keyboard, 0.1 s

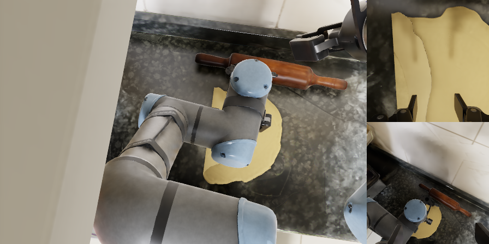R 202 717 367, -18 88 45, 93 0 38, 88. L 124 1280 400, -1 100 -1, 99 0 -13, 50. Camera 1336, 0 95 31, 100 0 0

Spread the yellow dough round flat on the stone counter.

L> a1 x1
